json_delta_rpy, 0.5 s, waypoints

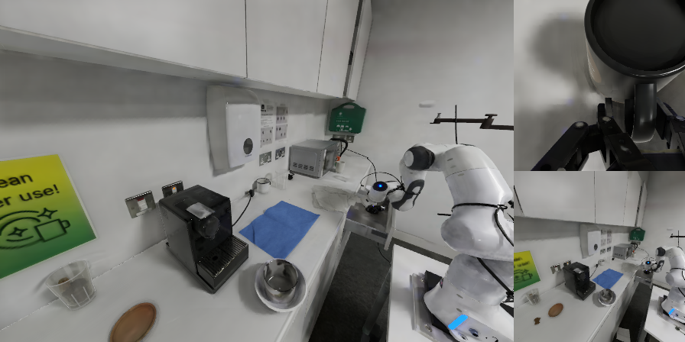R 632 301 -161, 58 2 -81, 2 -100 -1, 40. Camera -706 290 544, 71 61 -36, 65 -76 0

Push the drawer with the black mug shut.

{"arm": {"position": {"x": -16.6, "y": -26.2, "z": 137.5}, "rotation": {"roll": 2.2, "pitch": 16.2, "yaw": -12.9}}}
